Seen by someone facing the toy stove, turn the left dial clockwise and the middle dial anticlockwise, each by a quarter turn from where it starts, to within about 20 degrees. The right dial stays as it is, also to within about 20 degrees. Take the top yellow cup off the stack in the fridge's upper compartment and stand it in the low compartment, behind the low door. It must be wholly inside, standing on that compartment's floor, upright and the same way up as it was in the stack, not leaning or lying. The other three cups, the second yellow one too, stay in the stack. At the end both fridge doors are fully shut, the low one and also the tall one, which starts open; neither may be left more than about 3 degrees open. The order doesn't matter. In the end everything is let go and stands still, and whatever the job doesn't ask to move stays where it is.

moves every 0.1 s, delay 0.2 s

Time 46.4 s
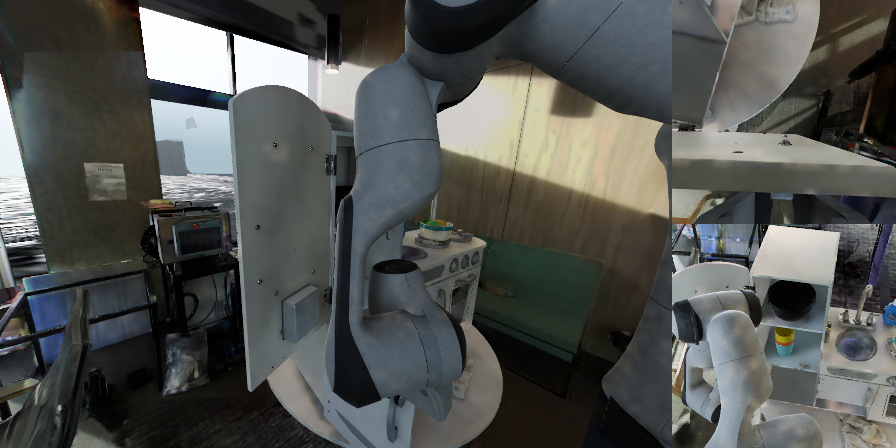C513 R533611350509599511573501432012e538461339

R500498498499504500500
R500498498499504500500
R500498498499503500500
R500498498
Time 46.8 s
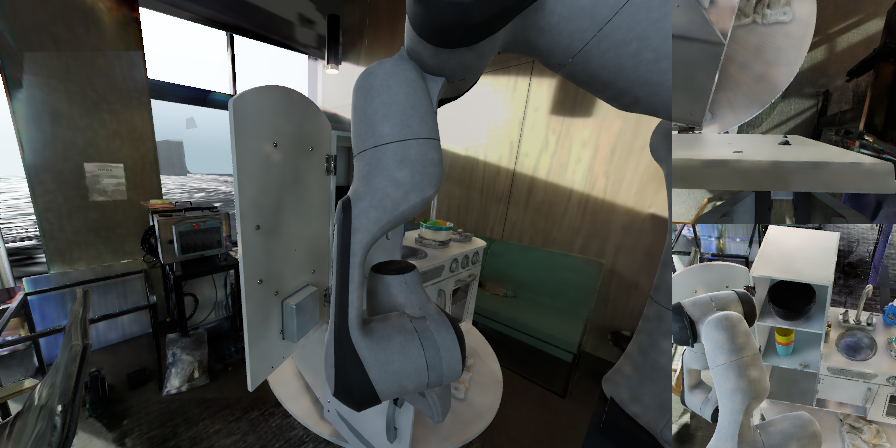C513 R533611350509599511571501430012e537461336

R500498499
R500498499
R501498499
R501498499
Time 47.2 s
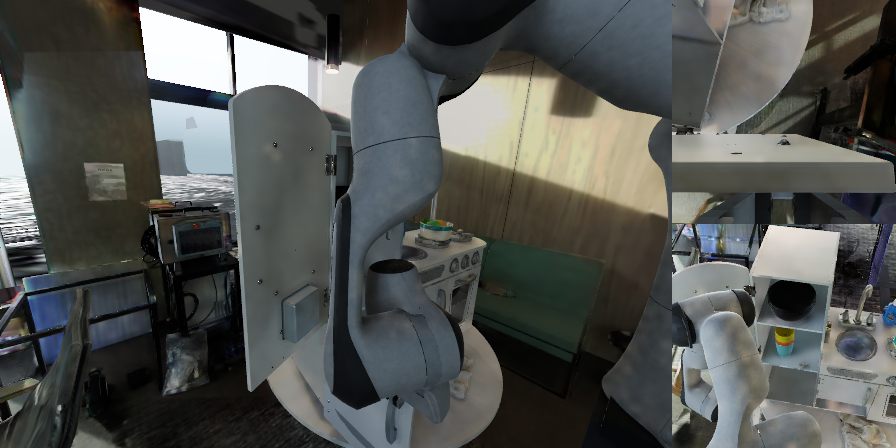C513 R533611350510599510570500429012e537460335

R501498499
R501498500
R501486499500500500516
R500474498500500500516
R499455497500499500510
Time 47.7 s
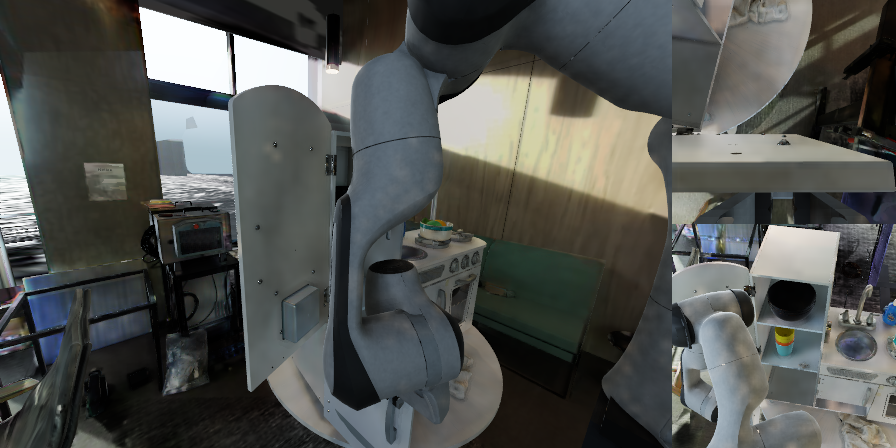C513 R533610350510599510570501428018e538458332

R498440495
R508446507496506502500
R520458519492513504500
R539478541486522506500
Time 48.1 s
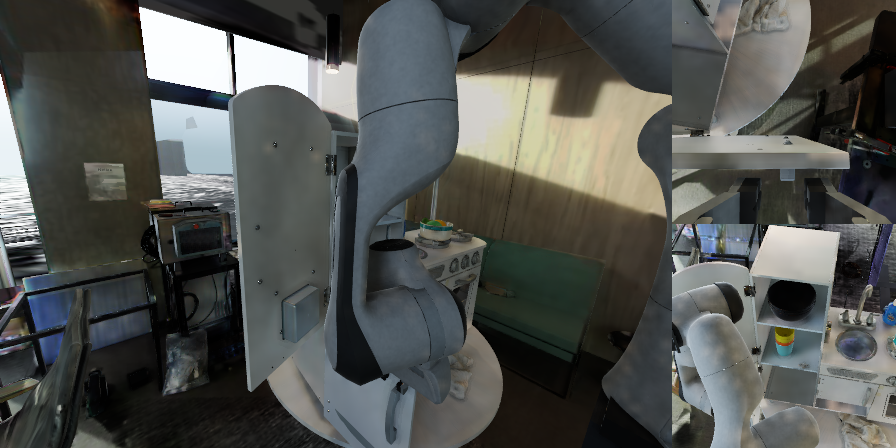C513 R532597351510599510569501428028e542448327

R552494563482529508500
R559503578480532512500
R559506582482533515500
R555506580487532521500
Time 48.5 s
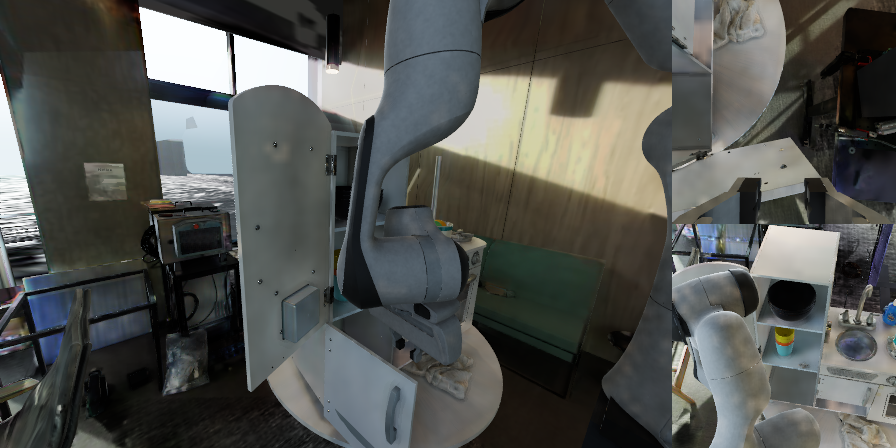C513 R546590364506600494547492412028e553438336

R550505579493531524500
R548505578501529529500
R549505580507528531500
R552505581513528533500
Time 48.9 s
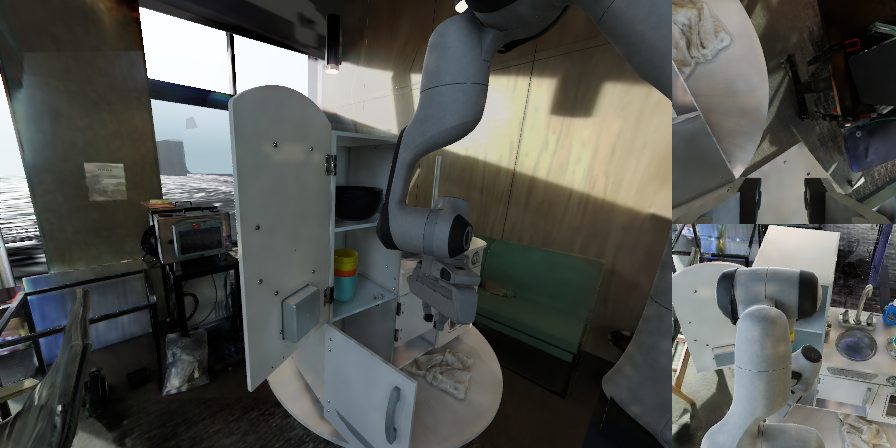C513 R565590387481597484515486402028e572436360

R556505584516528534500
R560507585519528533500
R563510585520528532500
R565514585520528531500
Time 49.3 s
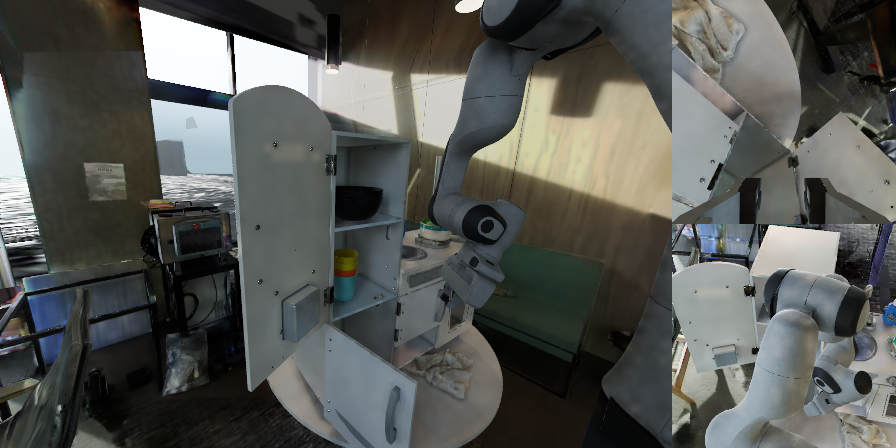C513 R581587409445584505486497401028e593437371

R567517584520528531500
R568520585520529530500
R570522585520529530500
R571522585520530530500
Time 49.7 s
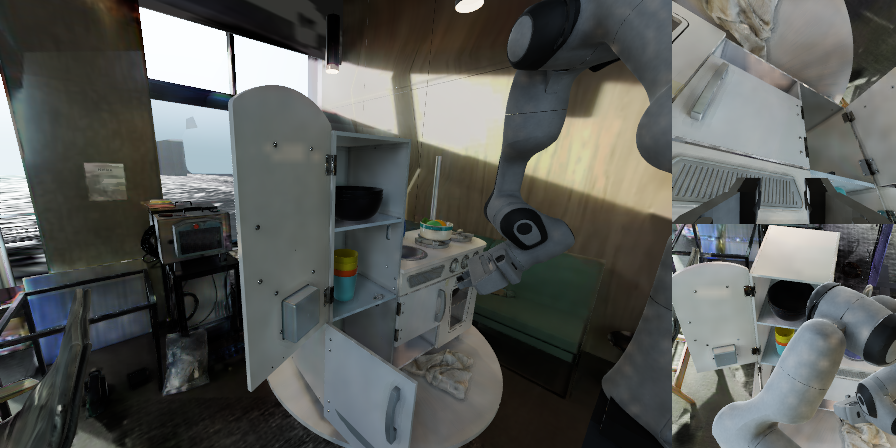C513 R600584432426557537456501410028e613444379

R571522585519531531500
R566521581517529529500
R562520576516528528500
R550519562514523522500
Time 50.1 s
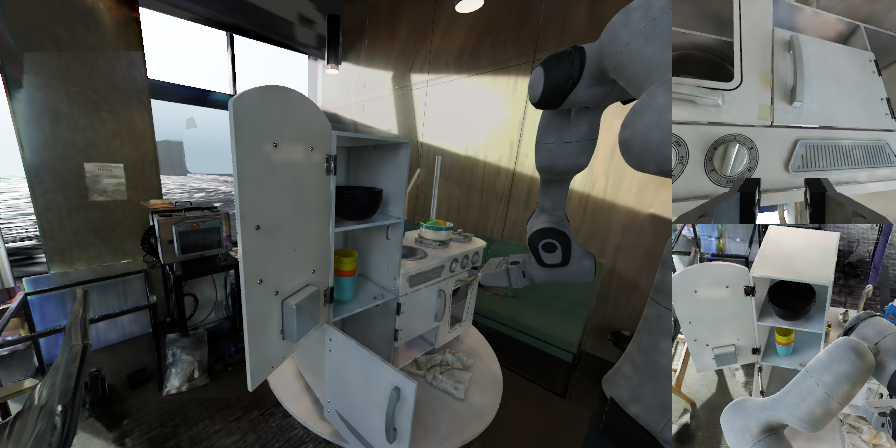C513 R620584454429524566431494427028e630459384

R541518550512519517500
R527517534509513509500
R518515523506509504500
R513512515505507501500
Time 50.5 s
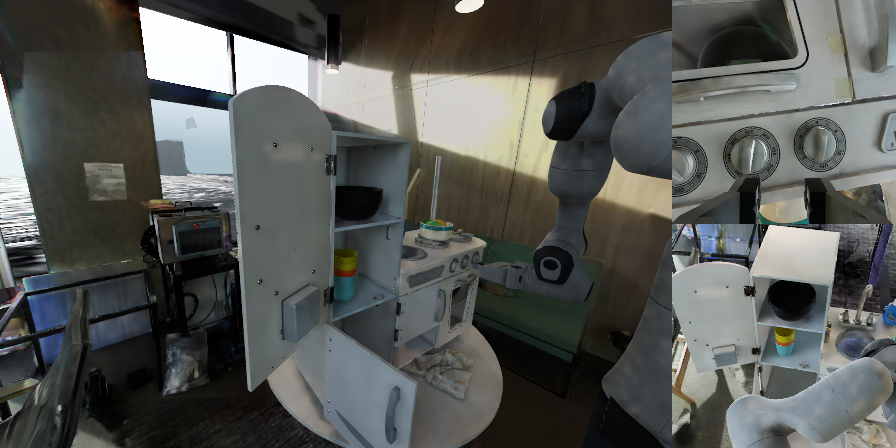C513 R631586468438504578422485439028e639472386

R512510512504506500500
R512510510504506500500
R513511509504506500500
R511511507503505500500
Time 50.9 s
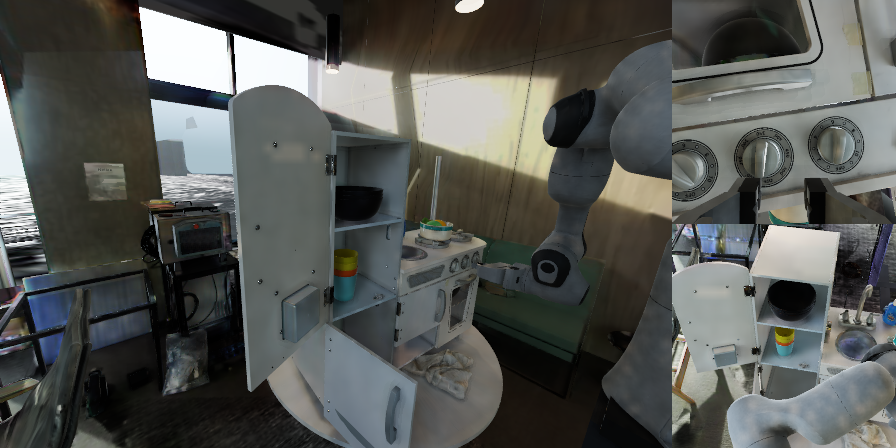C513 R631586470439502579422484440028e641475386

R508510504503504499500
R505507502502502499500
R501503501
hold
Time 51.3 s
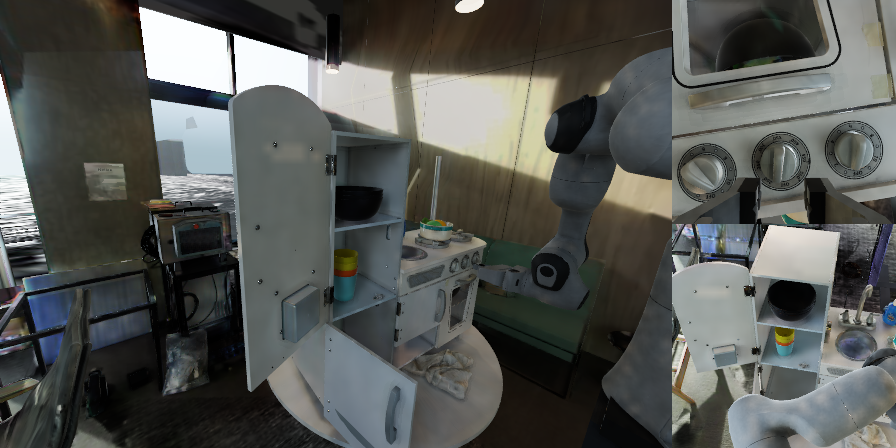C513 R634589471443500582419484443028e642478386

R498497501
R498496500
R498497499
R499498498
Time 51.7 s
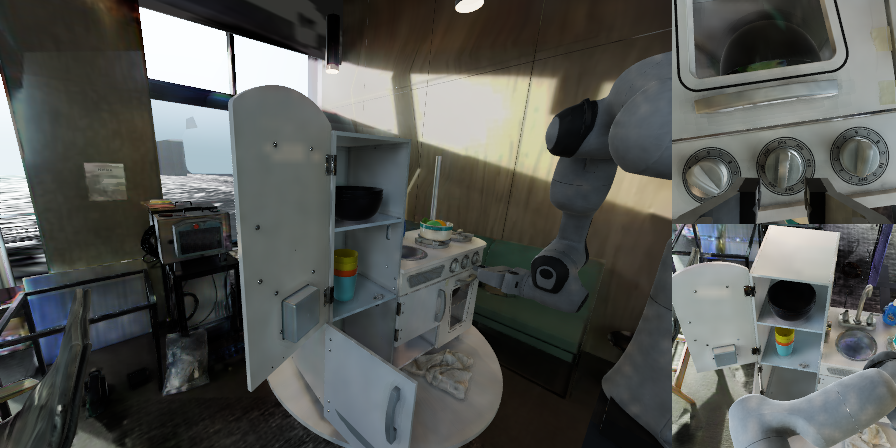C513 R634589472443499582419485443028e643480386

R499498498
R499498498
R499498498
R499498498
R494499506496500504500
R489501514493500509500
R486502519493500509500
R485503524494500506500
R491504520496500504500
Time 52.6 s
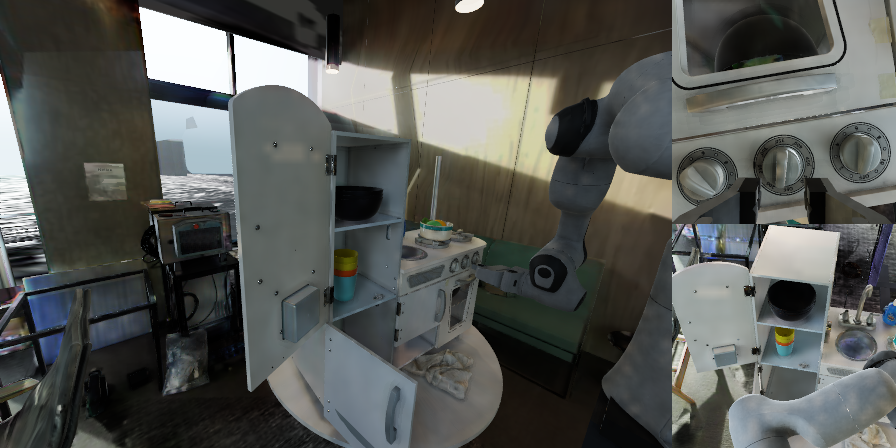C513 R632588474443499582420480444028e642480386

R496505514497500502500
R501507509497501502500
R503508506497501502500
R503508505497501502500
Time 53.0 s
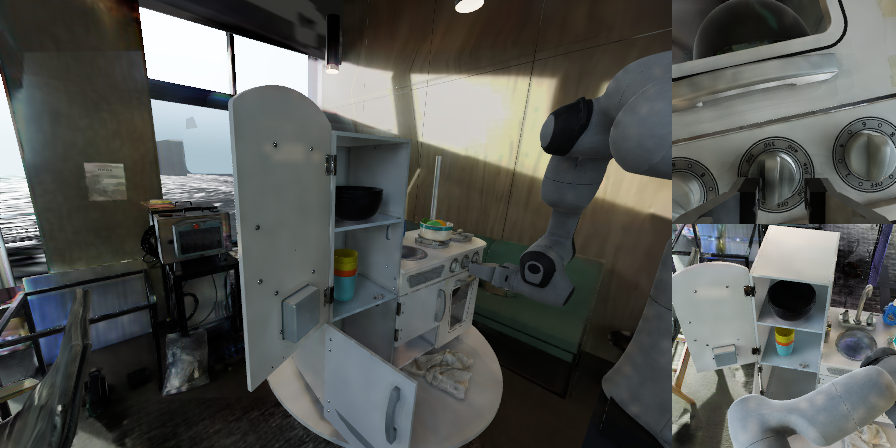C513 R629588477442499581421479443028e640480387

R503507505498501502500
R502507505
R501506504
R500505503
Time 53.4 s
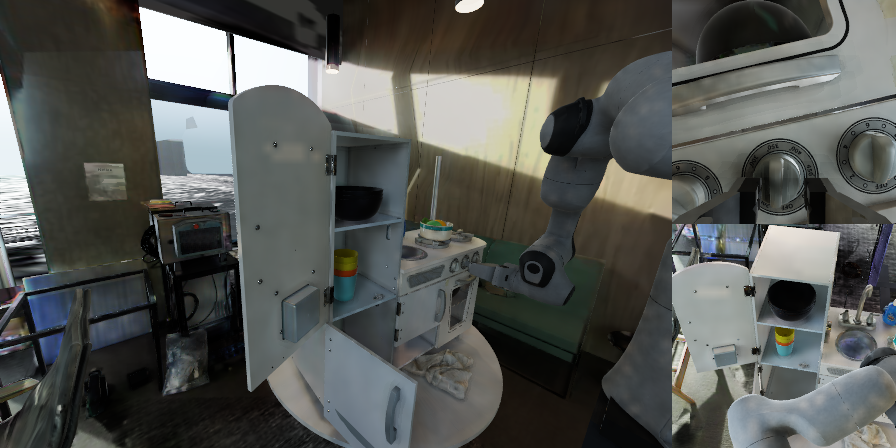C513 R629588478443500582420477444028e640480387

R500503502
hold
hold
R500498500
